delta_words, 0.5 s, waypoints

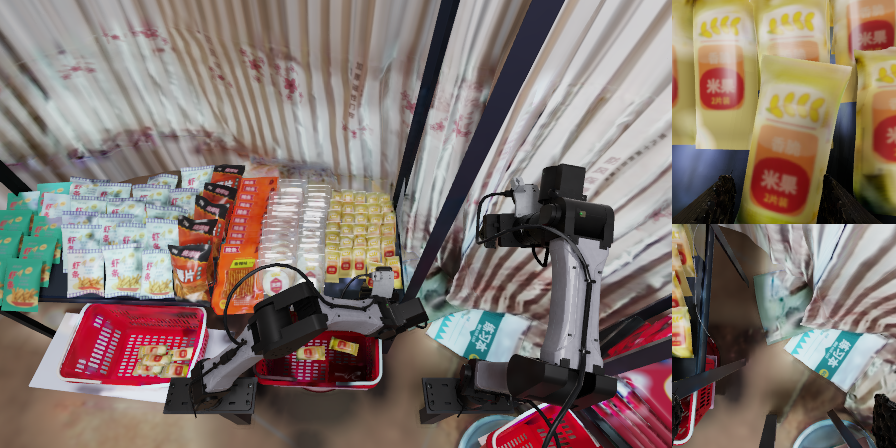R 380 663 428, -2 89 46, 100 1 1, 94. L 123 943 431, -8 55 83, 100 8 4, 44. Camera 1415, 2 83 56, 100 -2 0

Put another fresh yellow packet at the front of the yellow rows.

R right 0 tipaway 0 open 1 L left 10 up 30 near 40 tipnear 2 cw 2 tipleft 4 open 1
